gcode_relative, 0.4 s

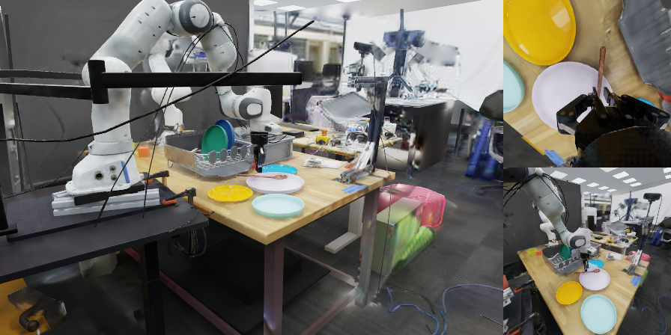R 589 36 58, -3 -1 -100, 38 92 -2, 23. Camera -220 -1120 476, 53 80 -28, 83 -56 0

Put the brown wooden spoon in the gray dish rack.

G91 G1 X-0.1 Y-0.4 Z-15.9 A-0.1 B-0.3 C0.0 S23.8
